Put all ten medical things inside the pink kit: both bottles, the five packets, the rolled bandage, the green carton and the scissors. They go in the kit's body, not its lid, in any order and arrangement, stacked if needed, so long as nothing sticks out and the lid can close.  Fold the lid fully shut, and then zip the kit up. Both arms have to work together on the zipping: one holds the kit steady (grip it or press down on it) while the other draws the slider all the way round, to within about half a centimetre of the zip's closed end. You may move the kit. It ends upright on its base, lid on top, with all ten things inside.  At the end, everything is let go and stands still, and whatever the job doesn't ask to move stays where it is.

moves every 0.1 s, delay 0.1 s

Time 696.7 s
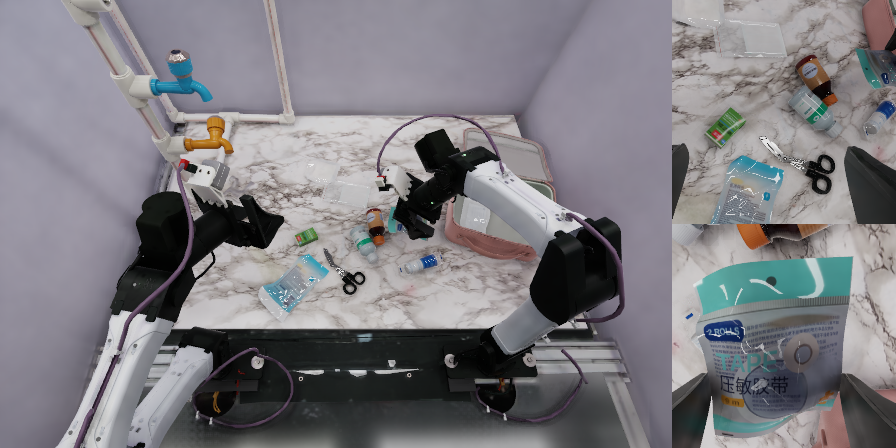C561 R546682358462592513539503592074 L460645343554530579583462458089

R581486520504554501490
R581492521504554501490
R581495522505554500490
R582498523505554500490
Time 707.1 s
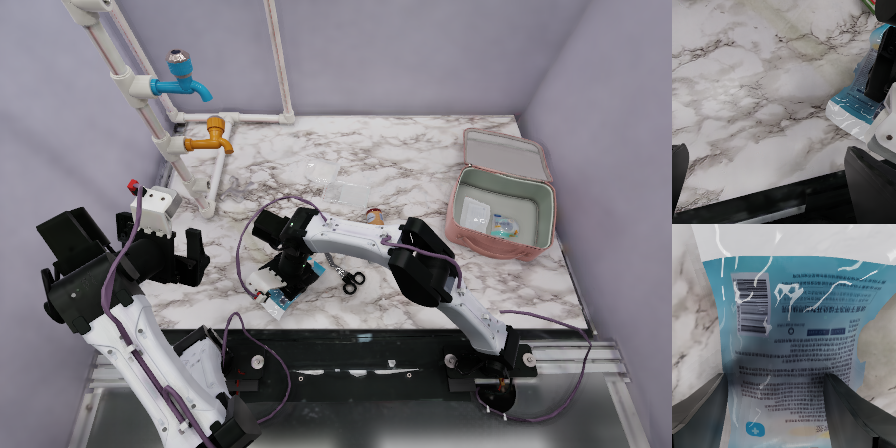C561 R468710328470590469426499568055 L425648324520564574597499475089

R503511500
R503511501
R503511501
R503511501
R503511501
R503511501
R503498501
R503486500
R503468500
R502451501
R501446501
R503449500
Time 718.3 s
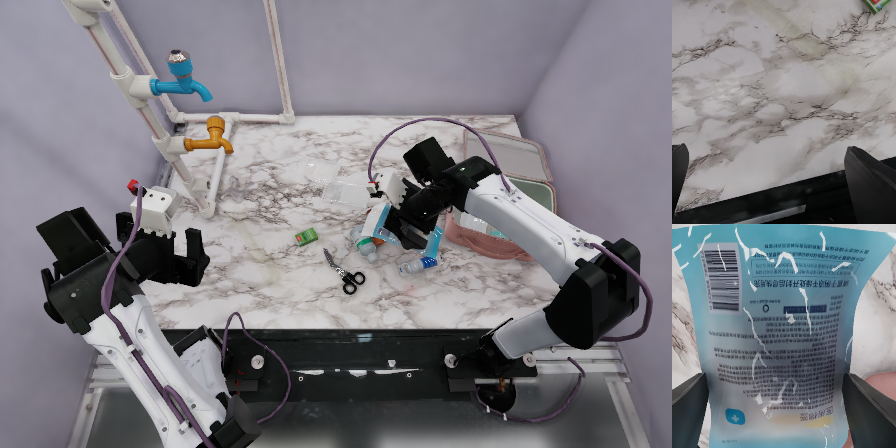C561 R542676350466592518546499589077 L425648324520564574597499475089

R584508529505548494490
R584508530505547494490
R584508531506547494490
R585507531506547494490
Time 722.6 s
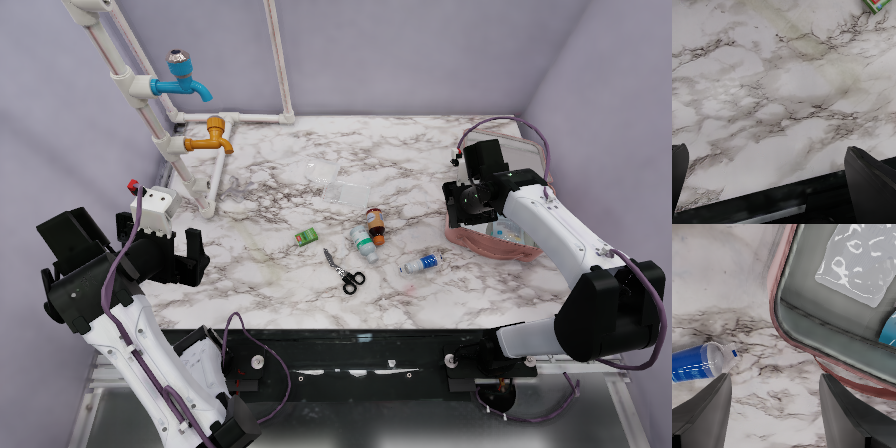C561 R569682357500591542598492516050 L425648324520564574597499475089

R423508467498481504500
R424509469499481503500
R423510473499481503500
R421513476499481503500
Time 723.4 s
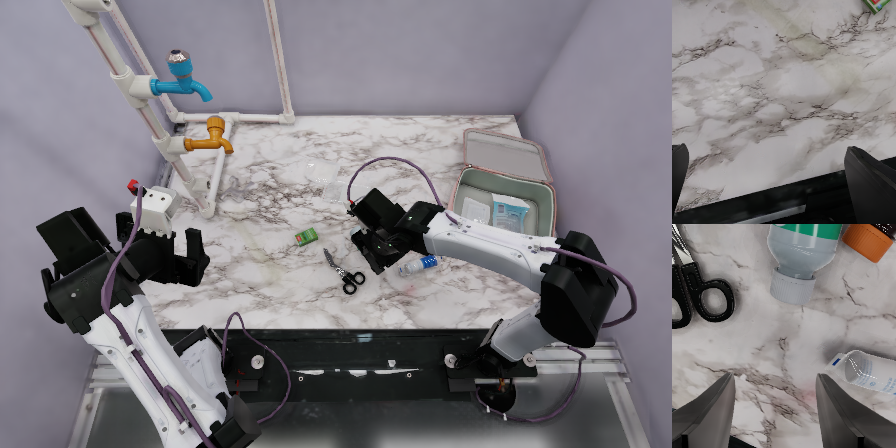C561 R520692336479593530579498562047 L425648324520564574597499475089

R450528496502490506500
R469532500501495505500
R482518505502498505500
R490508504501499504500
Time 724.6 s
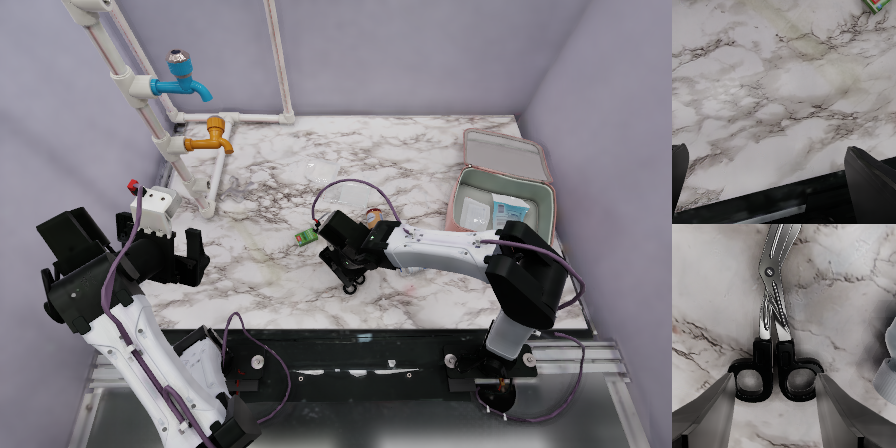C561 R504703334471591529572500570047 L425648324520564574597499475089

hold
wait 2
R497509503
R495519506501498500500
R495524505
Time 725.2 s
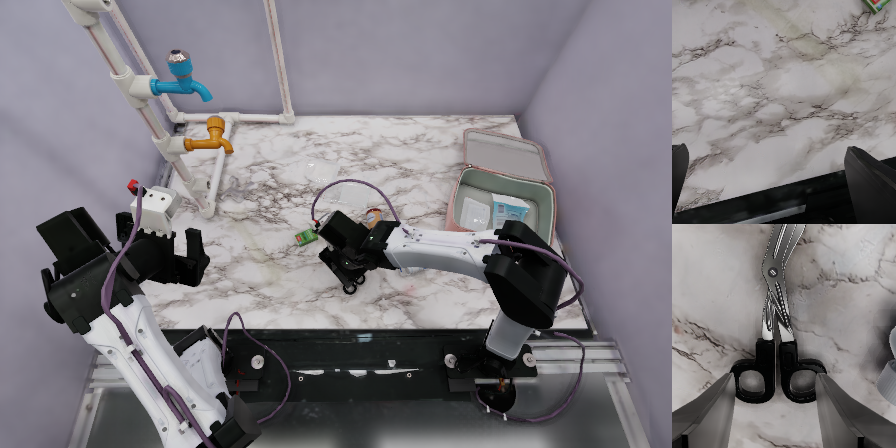C561 R503704334471591528571501570047 L425648324520564574597499475089

R497524503
R500519501
R500516501
R500511501
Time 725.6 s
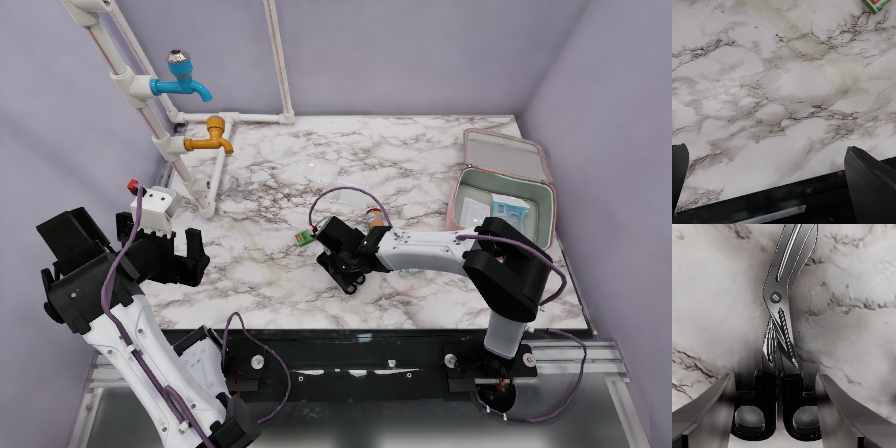C561 R502710335471592528571501571047 L425648324520564574597499475089

R502509500
R504509499
R506509498
R507510497
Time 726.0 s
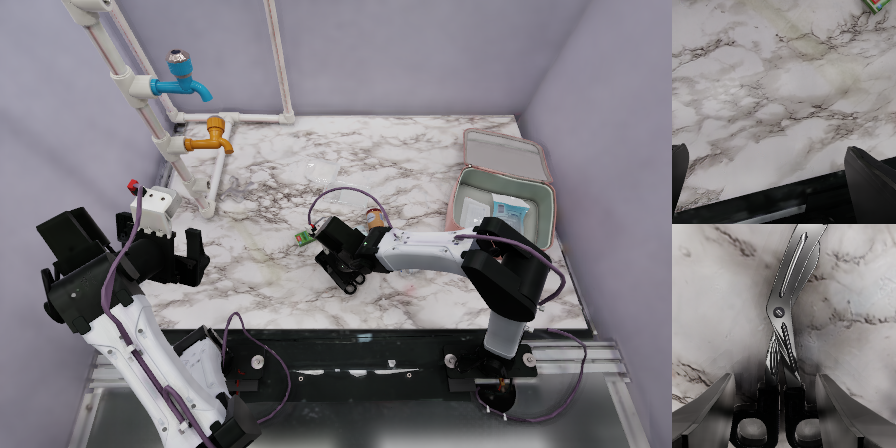C561 R501710336469590529570501571047 L425648324520564574597499475089

R507510497
R507509497
R507509497
R507509496
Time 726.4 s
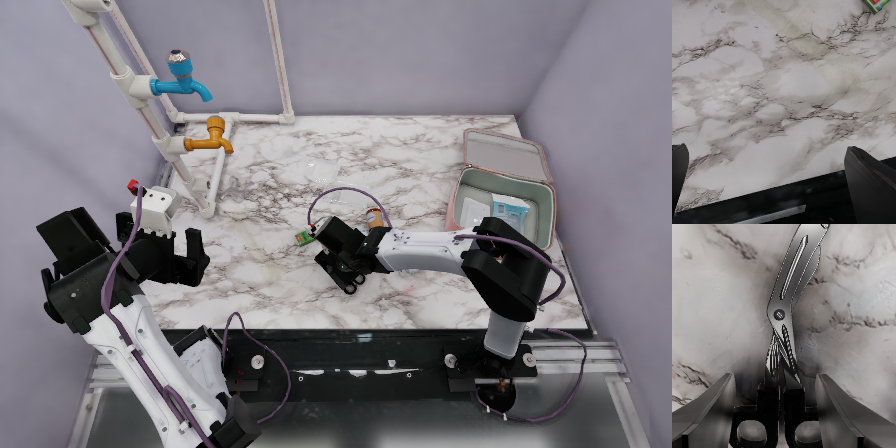C561 R501710336468590530570501571047 L425648324520564574597499475089

R507509496
R507509496498500498500
R507509496498500498500
R507509496498500497500
R508509497498501497500
R508509497498501497460
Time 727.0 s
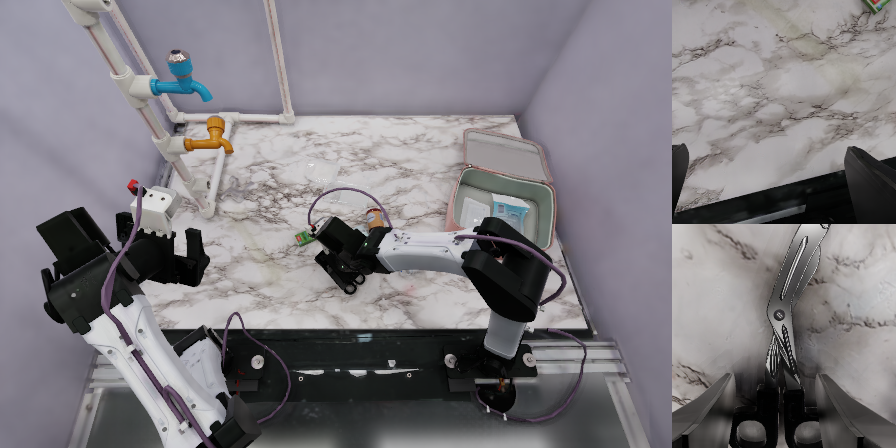C561 R500710336468590530570501572047 L425648324520564574597499475089

R508509497498501497460
R507508495497500497471
R506508493497500497481
R506508493497500497481
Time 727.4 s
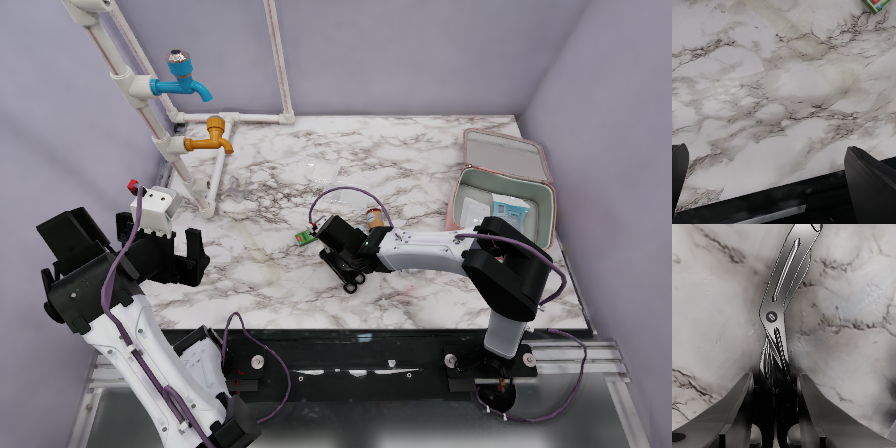C561 R501710338468589531570500571026 L425648324520564574597499475089

R506508492497500497481
R506495493497501497490
R506483493497500497490
R507465493497501497490
R507448493497500497490
R505440495
R500435498
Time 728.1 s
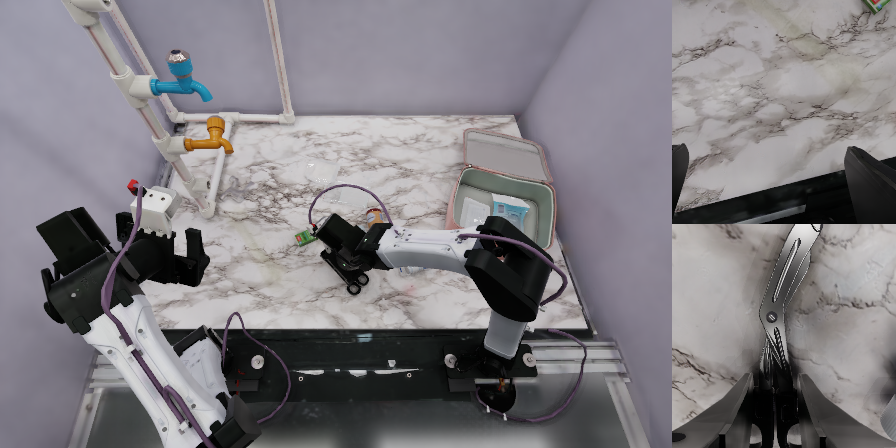C561 R503707336473592527570499572026 L425648324520564574597499475089

R499447499501501504490
R500463498501501503490
R501475497
R500478498
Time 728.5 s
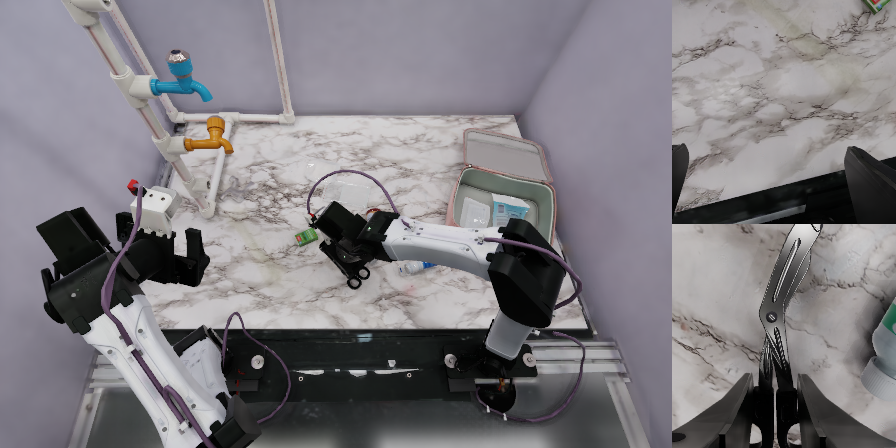C561 R503698336472592527570500572026 L425648324520564574597499475089

R498477500501501503490
R497476501502501504490
R496477501502501504490
R495480502502501504490
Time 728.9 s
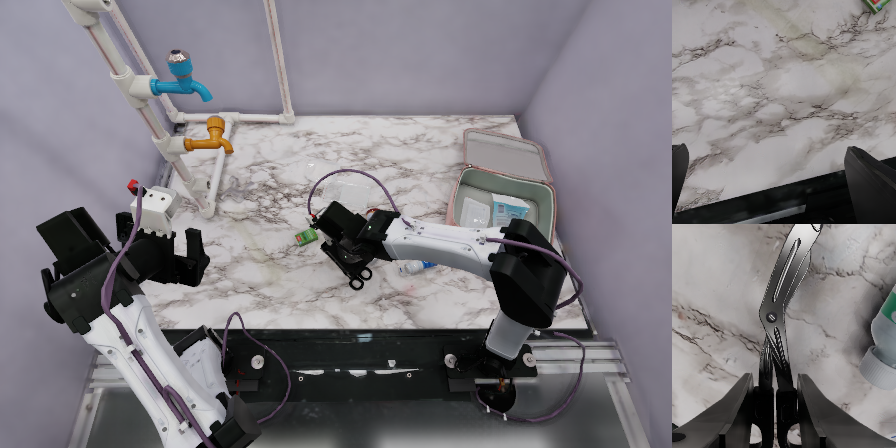C561 R504697335473593527570499572026 L425648324520564574597499475089

R496488501501501503490
R498498500
R501505498
R501506498
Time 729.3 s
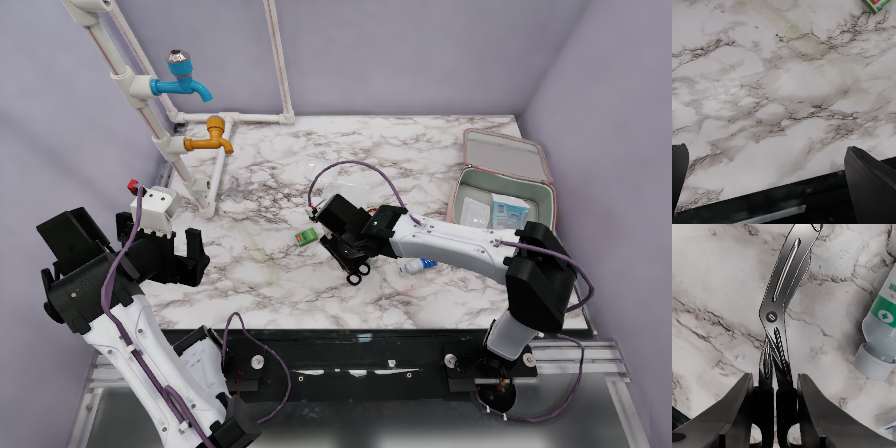C561 R503691336470591529570501571026 L425648324520564574597499475089

R501505499
R501505499
R501505499
R501505499
R501505499
R501505499
R501505499
R515499505500505499490
R529493512500510499490
R550483522500517499490
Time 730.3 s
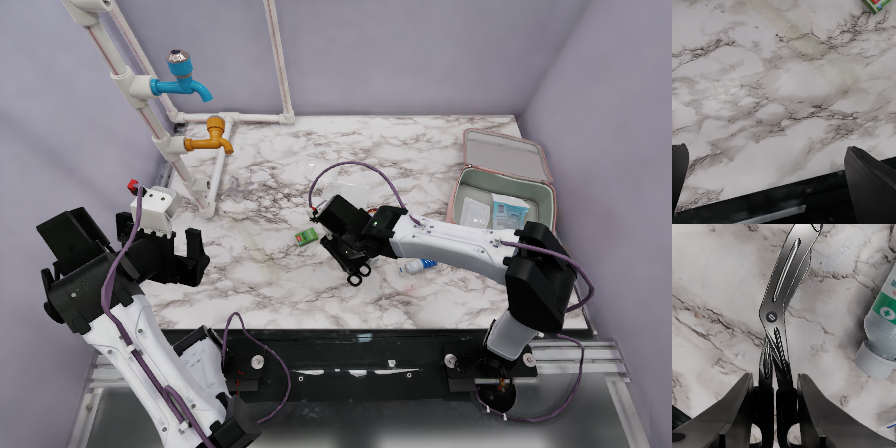C561 R504692336471591528571501571026 L425648324520565574597499475089

R566469531501524501490
R575459535503527502490
R578458533503528501490
R580467530501528499490
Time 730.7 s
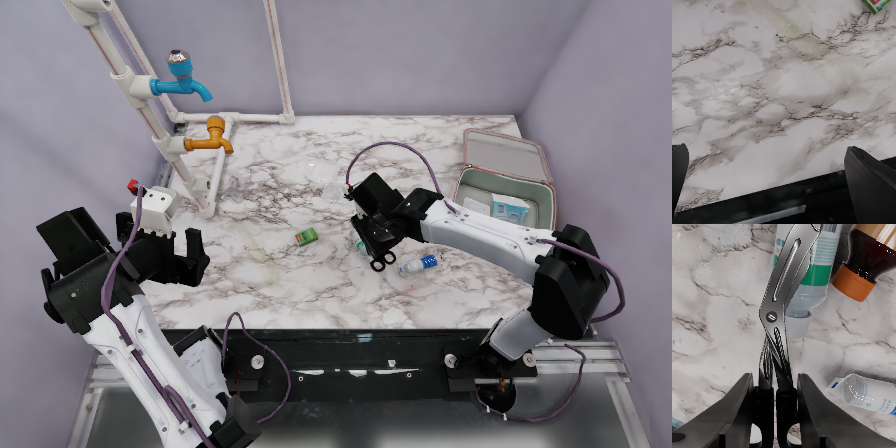C561 R522686345477591534585502553026 L425648324520565574597499475089

R581476528499528498490
R583486528499528497490
R582490529500528498490
R580492530502527499490
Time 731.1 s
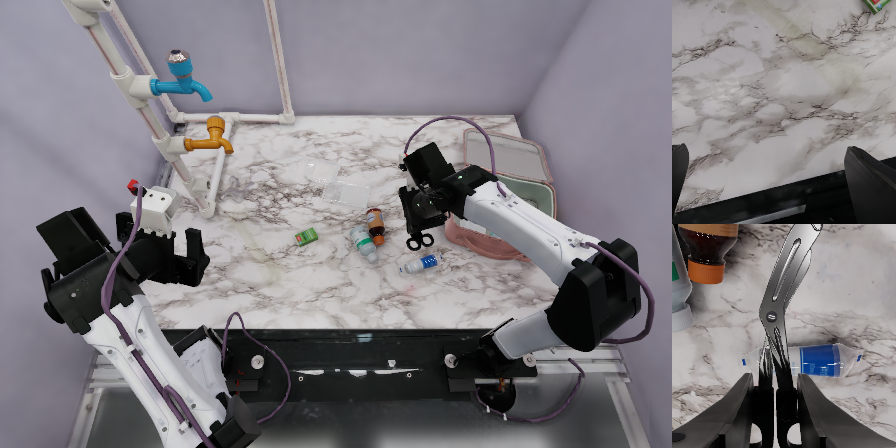C561 R546680355489592538597502524026 L425648324520565574597499475089

R579495531502527499490
R578496532502526499490
R576498534502525499490
R570506536502523499490
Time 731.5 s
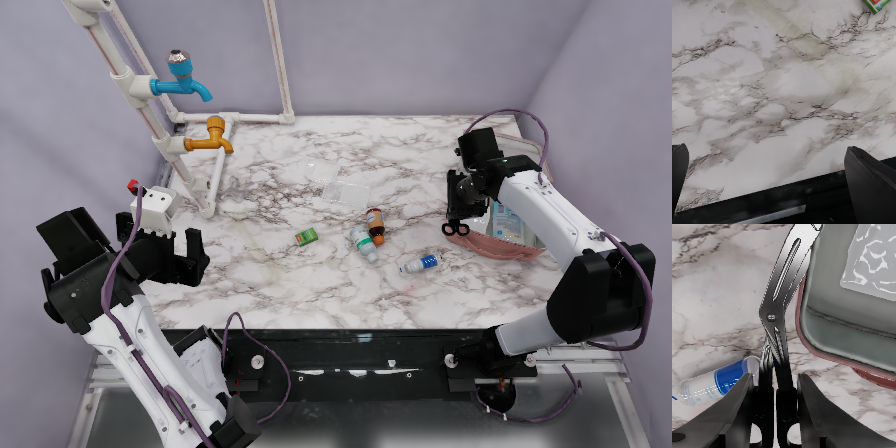C561 R572681363502592539600501491026 L425648324520565574597499475089

R564513537503521499490
R542529529504513499490
R522540523505506499490
R508548517506501499490
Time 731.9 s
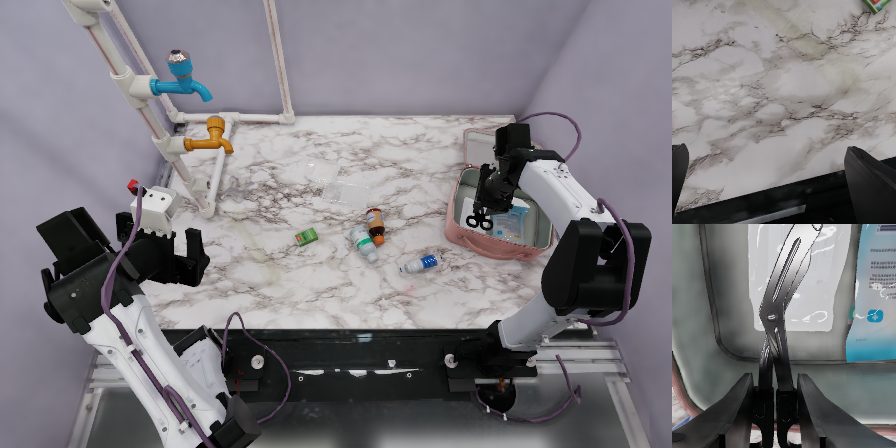C561 R590688370511593535595500469026 L425648324520565574597499475089

R502554512505500499490
R502546513505500499490
R502536514506500499490
R502517516507499499490
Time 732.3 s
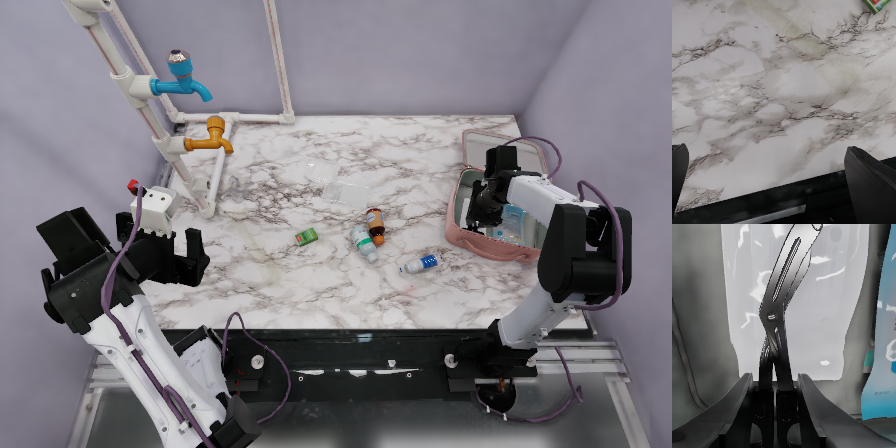C561 R591705369511593534595500469026 L425648324520565574597499475089

R502505515507499499490
R502502510504499499514
R502501507502500499513
R502501505501500499512
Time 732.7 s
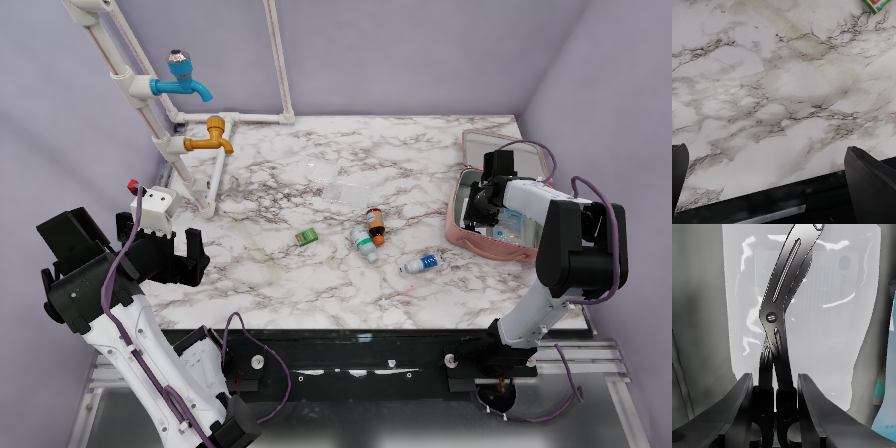C561 R591707372512592538595501469031 L425648324520565574597499475089

R501502503
R501500502
R501500502
R501500502
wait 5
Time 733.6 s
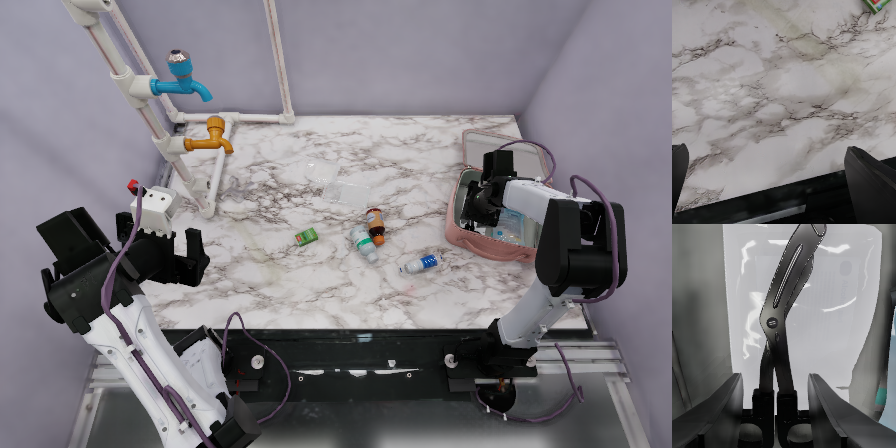C561 R591708373512591539595501469038 L425648324520565574597499475089

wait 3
R501483500
R500466499
R500443498
R500424495
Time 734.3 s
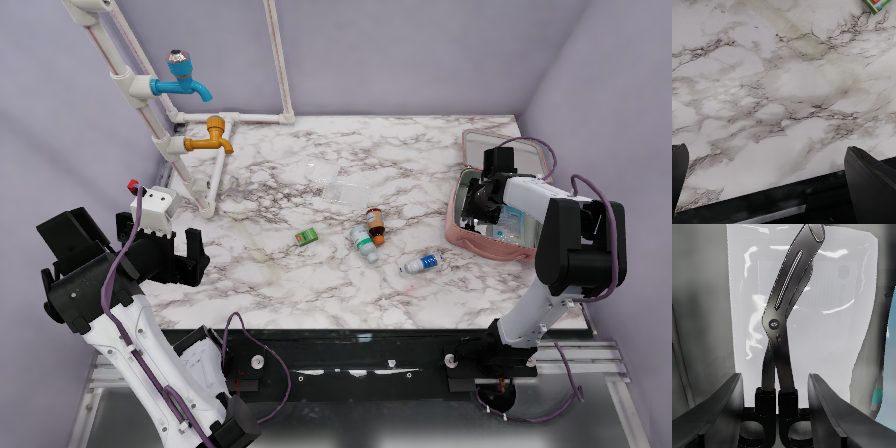C561 R591705374512591539595501468038 L425648324520565574597499475089

R484422496501490500540
R467428495501481501540
R441455497500467502540
R423478498499457503514
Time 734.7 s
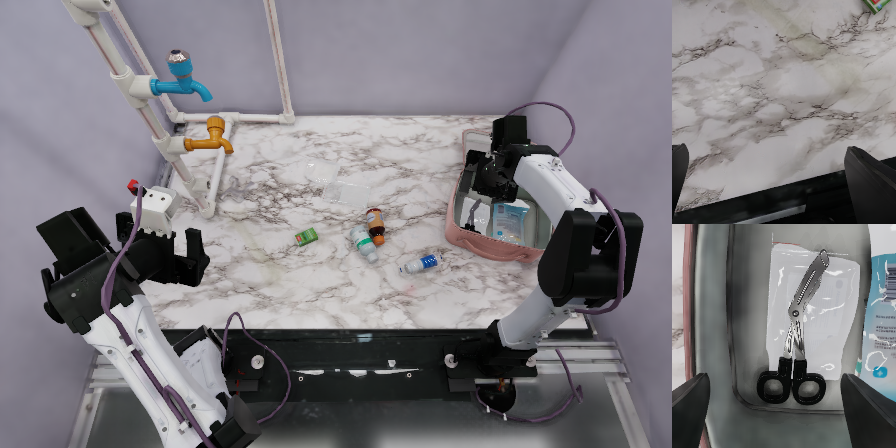C561 R587684380510589545597501477078 L425648324520565574597499475089

R414492503499450504509
R412497509500448504500
R412501514501447504500
R413503515503447504500
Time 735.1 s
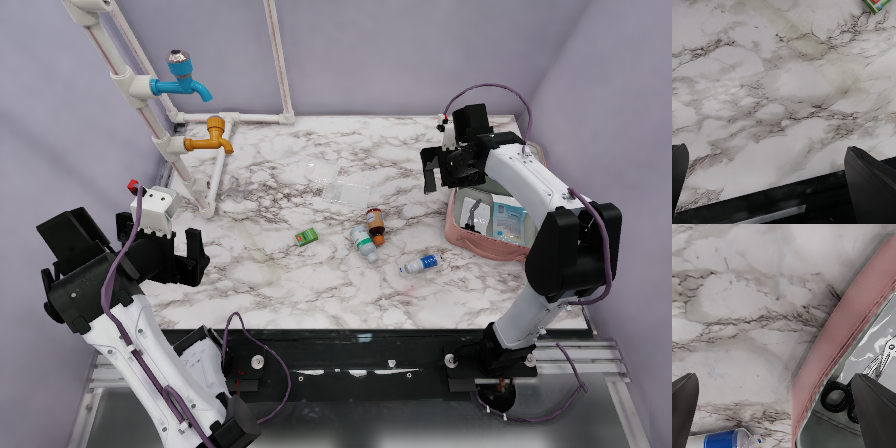C561 R562682384488588545597502523089 L425648324520565574597499475089

R413505514504446505500
R413507515504446506500
R414509515504446506500
R414511513504446506500
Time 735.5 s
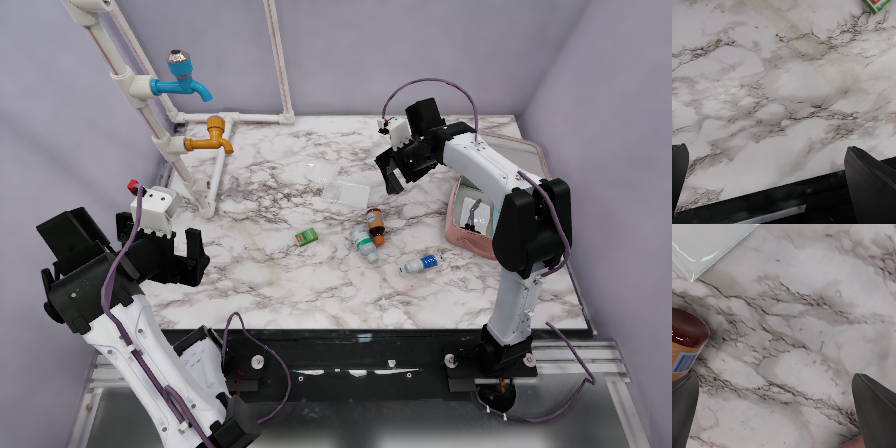C561 R536686393465586537574501567089 L425648324520565574597499475089

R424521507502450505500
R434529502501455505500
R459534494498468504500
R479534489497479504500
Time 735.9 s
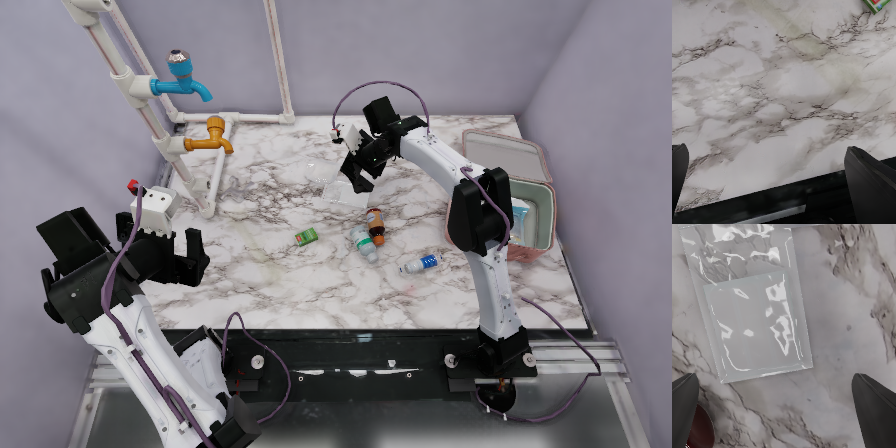C561 R512696401450584522537498593089 L425648324520565574597499475089

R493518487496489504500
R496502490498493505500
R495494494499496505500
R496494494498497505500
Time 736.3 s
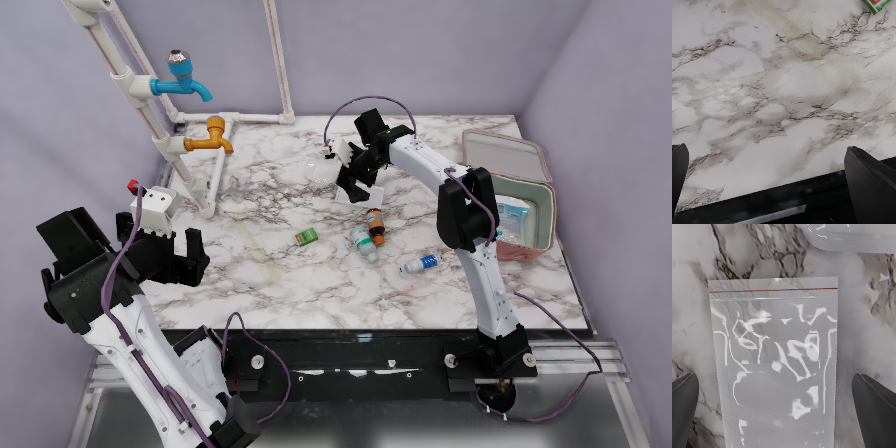C561 R510704400449585515526499597089 L425648324520565574597499475089

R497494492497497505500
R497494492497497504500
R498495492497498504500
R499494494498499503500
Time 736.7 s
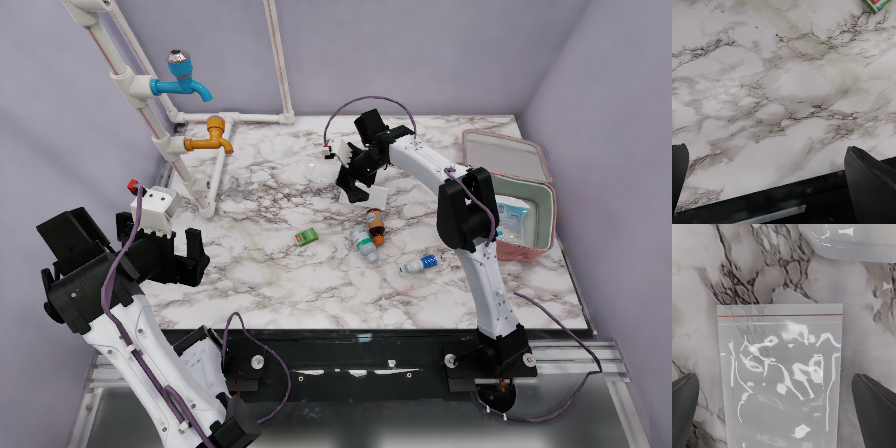C561 R509704399447584513524500597089 L425648324520565574597499475089

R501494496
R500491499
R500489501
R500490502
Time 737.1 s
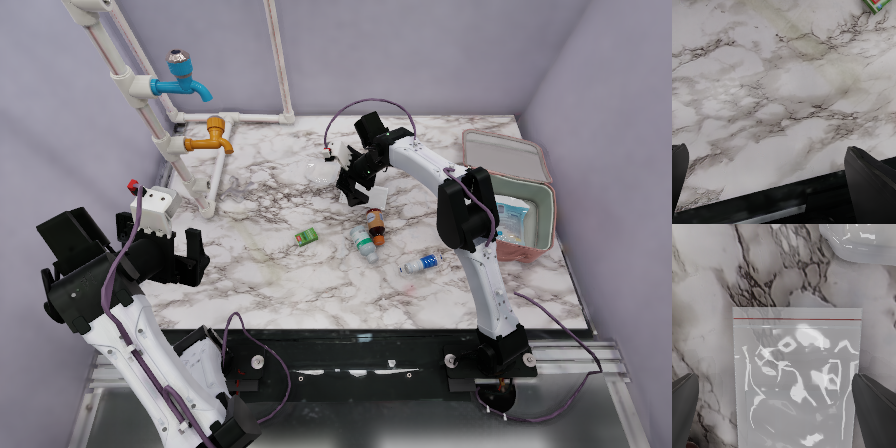C561 R508705397445583510523503597089 L425648324520565574597499475089

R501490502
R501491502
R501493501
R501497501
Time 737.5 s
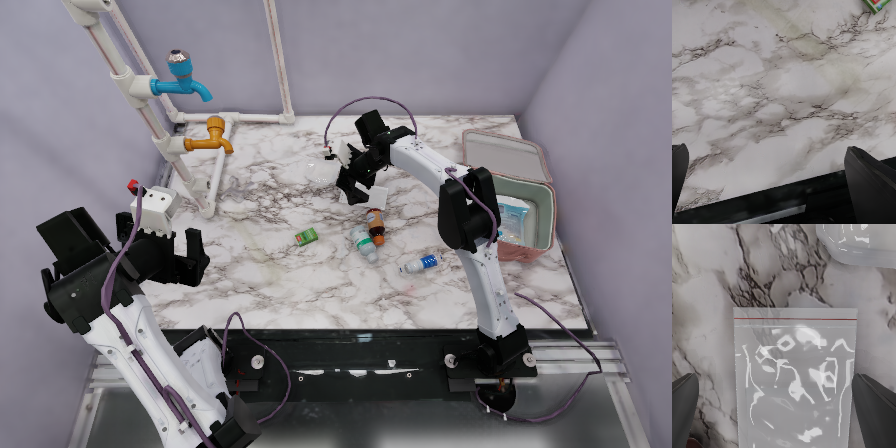C561 R508703398444582511523502597089 L425648324520565574597499475089

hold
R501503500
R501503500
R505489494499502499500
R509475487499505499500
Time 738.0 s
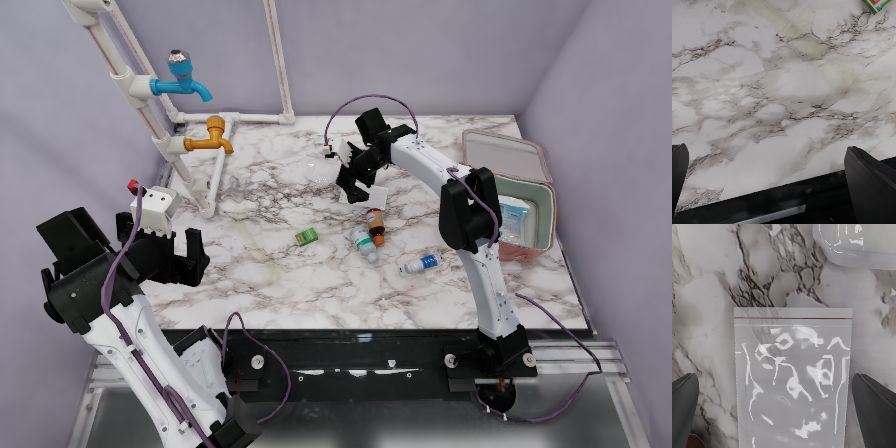C561 R508702398444582512523501597089 L425648324520565574597499475089

R515468480497517498470
R519465475497528497470
R520472476496540496477
R519483481497548495500
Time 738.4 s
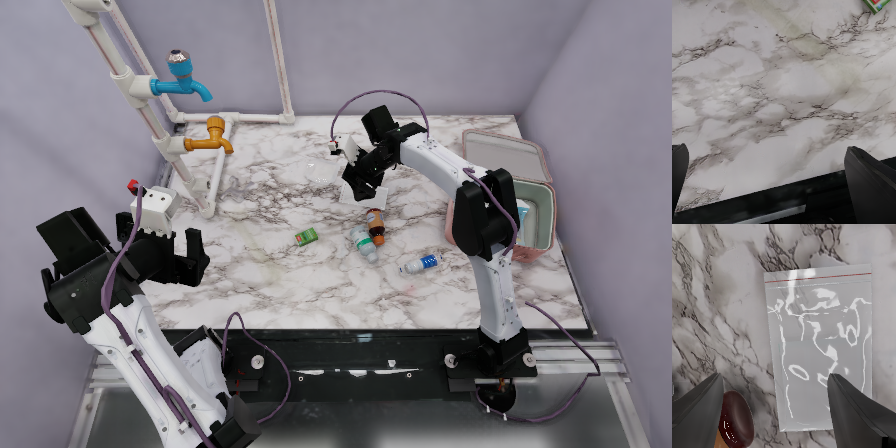C561 R513693390448584516536505593060 L425648324520565574597499475089

R515494483496554495500
R515500483496558494500
R515503485496557494500
R516502488498556494500
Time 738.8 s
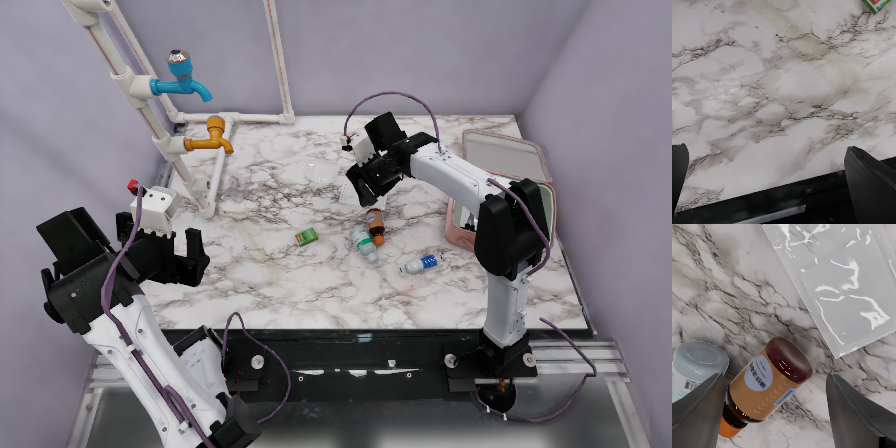C561 R519689381464588530573507568059 L425648324520565574597499475089

R517509489499554495500
R519518487498552494500
R517530489498540494500
R512537495499529495500
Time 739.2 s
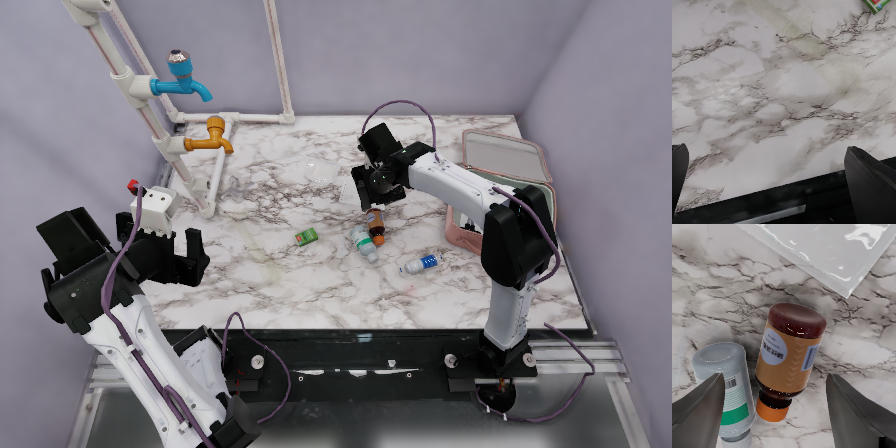C561 R522690375484591538596505528059 L425648324520565574597499475089

R508530499501517496500
R503521504503511497500
R499513508504506497500
R499510508504504497500
